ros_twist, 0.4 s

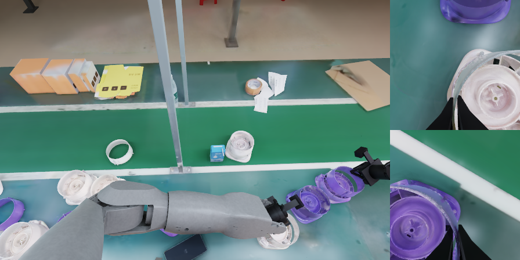R 501 -630 110, 40 14 -91, 51 -86 9, 6. L 333 -240 108, 25 -35 -90, -90 -42 -8, 5. Base. Head 0 55. Camera 162 61 907, 58 1 -82, 0 -100 0

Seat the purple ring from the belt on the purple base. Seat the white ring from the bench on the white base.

right_twist: {linear: {x: -0.003, y: 0.004, z: -0.035}, angular: {x: 0.01, y: 0.01, z: 0.00}}
right_gripper: {position: 0.000}
left_twist: {linear: {x: 0.004, y: 0.002, z: -0.024}, angular: {x: 0.00, y: -0.01, z: 0.00}}
left_gripper: {position: 0.000}
cmd_vel: {linear: {x: 0.000, y: 0.000}, angular: {z: 0.000}}
head: {pan: 0.00, tilt: 0.00}
